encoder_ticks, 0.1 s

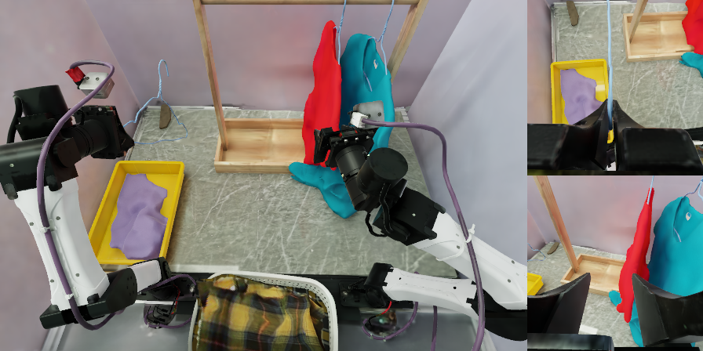R joints 58 52 65 -8 45 -3, 245 -133 425, 97 23 7, 23 -97 0, 60. L joints 15 67 111 -80 19 9, 223 314 410, 83 -11 -55, -9 -99 6, 3. Camera -185 -11 884, 56 4 -83, 3 -100 -2
2709,2641,2790,1955,2559,2010,60,2221,2806,3310,1138,2262,2149,3

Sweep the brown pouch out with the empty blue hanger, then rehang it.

2709,2641,2790,1955,2559,2010,62,2155,2795,3352,1055,2259,2141,0
